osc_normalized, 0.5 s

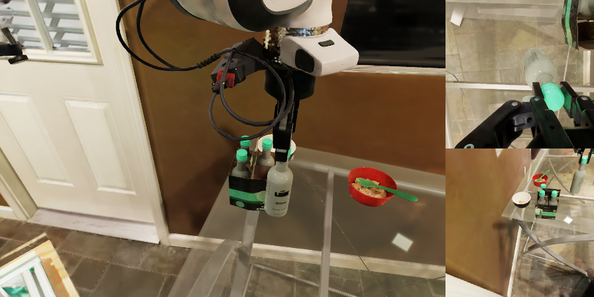R 493 -86 268, -2 -3 -100, 86 51 -3, 25. Camera 150 -310 585, 53 58 -62, 74 -68 -1

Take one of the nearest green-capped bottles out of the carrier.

[0.001, 0.000, -0.317, -0.001, -0.004, -0.001, 0.99]
